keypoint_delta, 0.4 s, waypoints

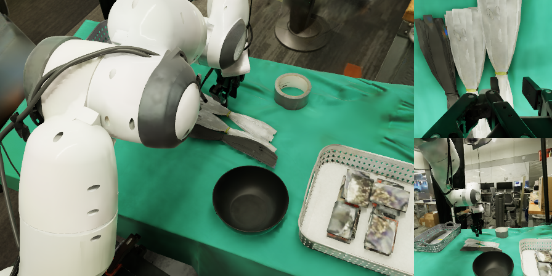R 57 898 727, 3 100 -3, 58 1 82, 31. Camera 961, 0 83 56, 100 0 0

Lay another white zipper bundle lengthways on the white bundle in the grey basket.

R502552498508500501502500494
